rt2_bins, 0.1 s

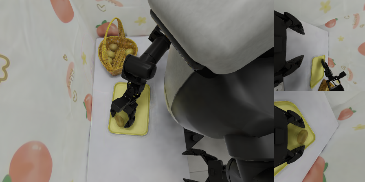R 297 36 25, 45 49 -75, 70 -72 -5, 81. L 27 263 115, 80 -12 -58, -14 -99 1, 92. Camera 207 134 808, -3 -32 -95, -99 10 0

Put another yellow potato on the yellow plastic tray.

0 128 128 128 128 128 128 30 128 128 128 128 128 128 0
